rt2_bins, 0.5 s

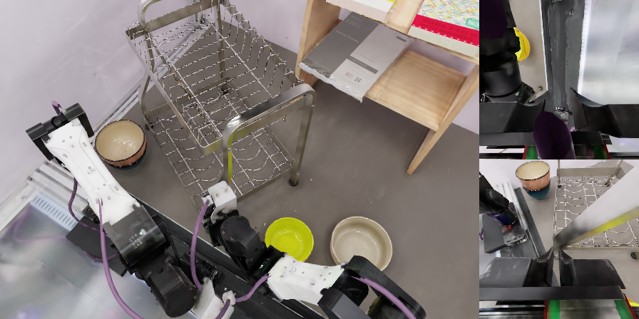R 111 97 108, 40 86 -32, 90 -43 -3, 10. L -35 9 153, 24 -48 -84, -96 1 -27, 35. Camera -165 -161 984, 43 27 -86, 53 -85 0

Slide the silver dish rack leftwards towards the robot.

0 128 128 128 128 129 128 255 128 128 128 128 128 128 146
